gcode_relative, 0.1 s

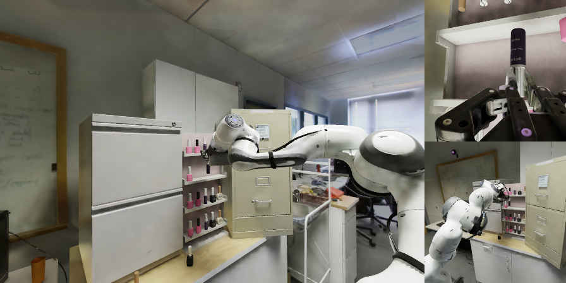R 754 -109 479, 82 -29 -49, 34 94 2, 16. Camera 35 452 573, 77 -63 1, -63 -77 -1

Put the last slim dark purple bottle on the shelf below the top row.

G91 G1 X-0.1 Y0.2 Z0.3 A0.0 B0.0 C0.0 S0.0
